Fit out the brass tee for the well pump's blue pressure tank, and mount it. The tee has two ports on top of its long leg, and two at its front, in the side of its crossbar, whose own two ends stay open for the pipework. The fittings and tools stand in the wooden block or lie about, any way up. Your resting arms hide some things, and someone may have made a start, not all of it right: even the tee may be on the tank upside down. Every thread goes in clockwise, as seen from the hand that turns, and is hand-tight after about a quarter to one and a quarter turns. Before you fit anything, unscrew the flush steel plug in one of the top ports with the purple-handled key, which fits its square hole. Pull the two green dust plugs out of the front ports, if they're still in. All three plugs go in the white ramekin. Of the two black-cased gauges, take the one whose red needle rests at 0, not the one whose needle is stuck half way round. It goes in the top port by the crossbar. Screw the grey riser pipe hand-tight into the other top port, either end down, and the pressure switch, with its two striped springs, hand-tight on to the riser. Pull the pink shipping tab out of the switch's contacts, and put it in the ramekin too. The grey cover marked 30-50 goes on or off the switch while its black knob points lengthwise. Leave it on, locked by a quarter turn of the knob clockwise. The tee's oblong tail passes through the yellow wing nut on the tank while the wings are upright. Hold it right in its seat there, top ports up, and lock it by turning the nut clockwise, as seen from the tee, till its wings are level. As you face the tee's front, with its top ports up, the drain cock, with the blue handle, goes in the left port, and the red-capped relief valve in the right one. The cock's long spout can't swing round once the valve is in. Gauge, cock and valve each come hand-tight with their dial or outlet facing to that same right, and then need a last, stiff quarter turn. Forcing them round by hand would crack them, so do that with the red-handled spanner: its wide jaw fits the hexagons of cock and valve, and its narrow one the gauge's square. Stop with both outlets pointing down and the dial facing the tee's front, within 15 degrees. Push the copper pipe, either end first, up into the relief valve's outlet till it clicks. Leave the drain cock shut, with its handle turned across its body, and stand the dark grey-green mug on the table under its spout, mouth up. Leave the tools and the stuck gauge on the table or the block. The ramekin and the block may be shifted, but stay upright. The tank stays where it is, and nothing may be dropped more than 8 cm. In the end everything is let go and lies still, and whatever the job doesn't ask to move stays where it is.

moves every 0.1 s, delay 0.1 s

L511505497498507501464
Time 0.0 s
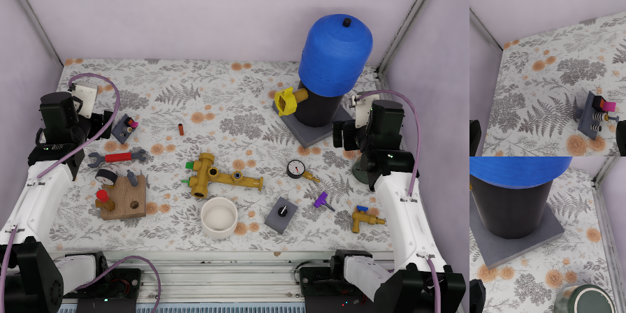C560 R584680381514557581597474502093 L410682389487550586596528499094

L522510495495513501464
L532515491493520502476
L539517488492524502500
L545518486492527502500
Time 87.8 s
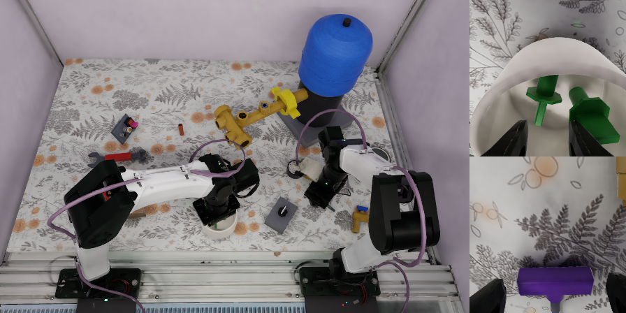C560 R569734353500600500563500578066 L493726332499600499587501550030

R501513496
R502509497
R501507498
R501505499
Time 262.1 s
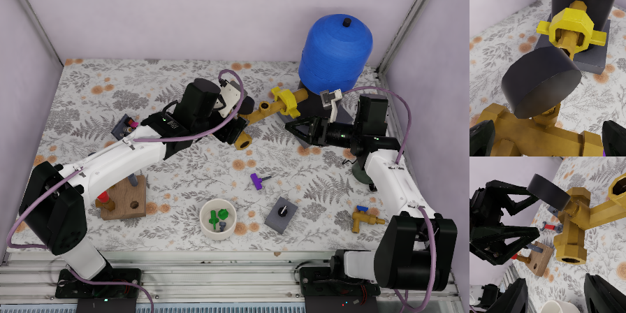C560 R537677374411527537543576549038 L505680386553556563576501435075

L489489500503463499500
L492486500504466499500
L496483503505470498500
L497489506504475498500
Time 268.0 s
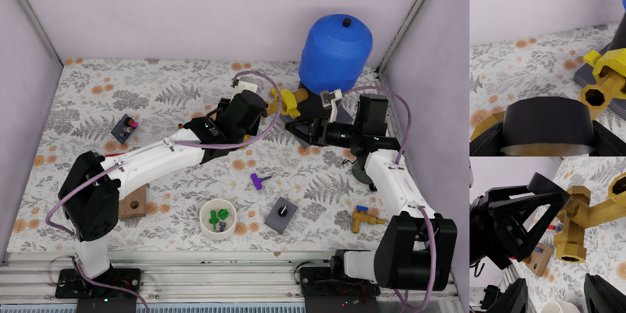C560 R537677374411527537543576549038 L510679393520550584597501476054

L508501496501522498490
L508502495501522498490
L508502495501523499490
L508502495501523499490
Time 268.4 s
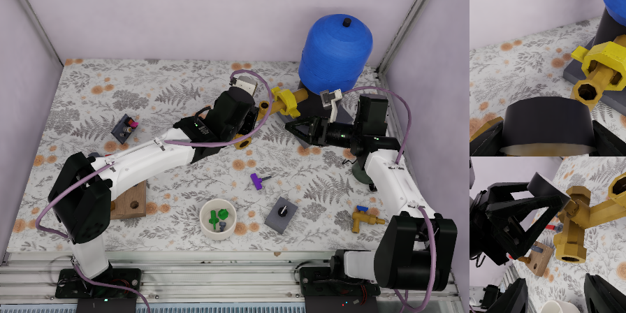C560 R537677374411527537543576549038 L510679393532550580593500463054

L508502494501523499490
L507503493501522499490
L507503493501522499490
L507504492502522499490
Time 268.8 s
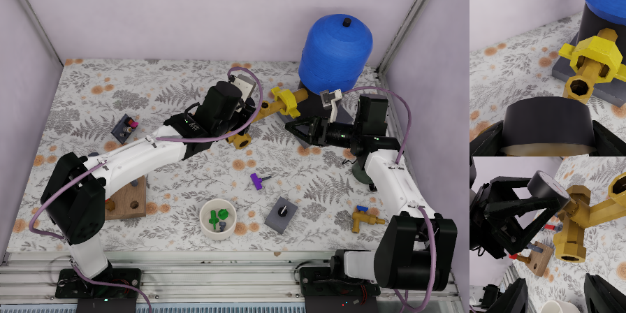C560 R537677374411527537543576549038 L510679394544550575586500450054

L507504492502523499490
L507504491502523499490
L506505491501523499490
L506505491502522499490
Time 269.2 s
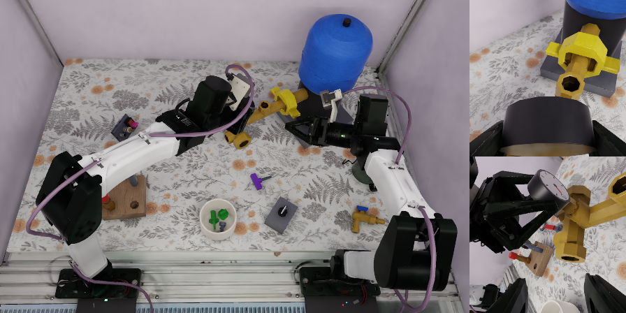C560 R537677374411527537543576549038 L510679394554551567578500437054

L506505490502522499490
L505506490502522499490
L505505490502522499490
L504505491501522500490
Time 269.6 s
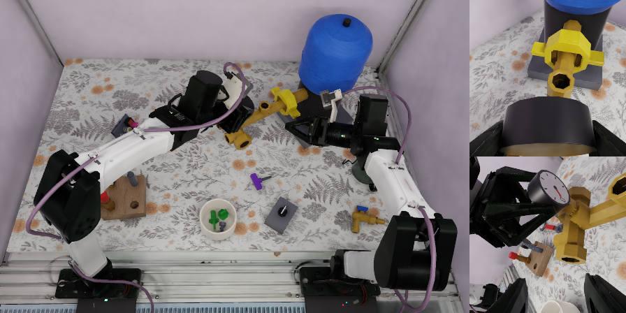C560 R537677374411527537543576549038 L510680393564550558567499426054

L504505491501521500490
L504506491501521500490
L503506490500521500490
L503506490500521501490
